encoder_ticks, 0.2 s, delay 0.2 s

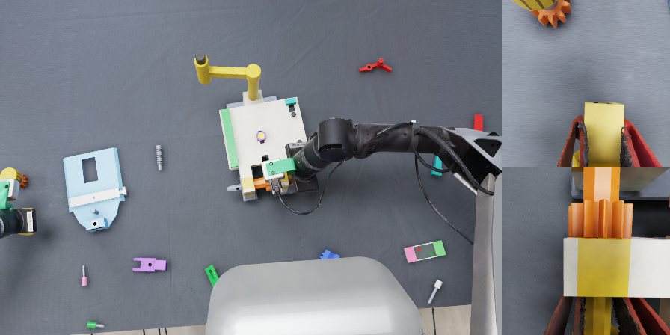R joints 22 153 -72 -16 -71 -15, 397 -67 71, -3 30 -95, 100 9 0, 18. L joints -12 99 -76 22 46 -29, 369 536 48, 29 -2 -96, -6 -100 1, 24. Camera 169 47 1035, 26 -3 -97, -10 -99 0
2299,3787,1232,1865,1246,1883,18,1915,3176,1178,2296,2570,1719,24

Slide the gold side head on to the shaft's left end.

2259,3744,1364,1637,1234,1974,16,1915,3176,1178,2296,2570,1719,0
